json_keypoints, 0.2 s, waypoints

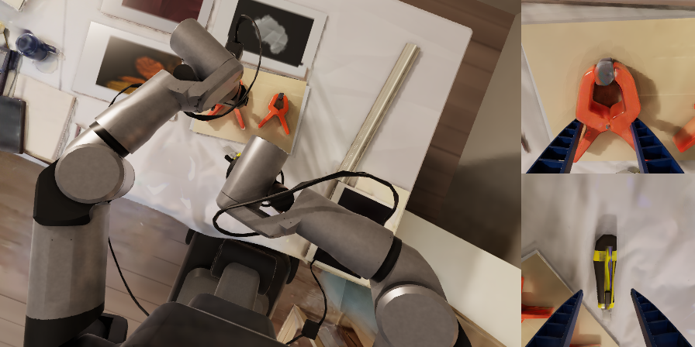R 345 78 73, 0 0 -100, -93 37 0, 61. L 506 212 26, 0 -1 -100, 13 -99 1, 56. Camera 360 63 762, -1 -1 -100, 35 -94 0
{"right": {"points": [344.4, 78.5, 193.2, 382.3, 63.1, 73.3, 307.2, 93.3, 73.1]}, "left": {"points": [506.0, 213.0, 145.7, 511.4, 174.5, 25.9, 501.1, 250.2, 25.5]}}

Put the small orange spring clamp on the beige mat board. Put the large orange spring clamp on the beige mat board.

{"right": {"points": [344.7, 78.7, 193.4, 382.2, 63.6, 73.5, 308.1, 93.4, 73.2]}, "left": {"points": [506.0, 213.0, 145.6, 508.6, 194.8, 25.7, 503.9, 229.9, 25.5]}}
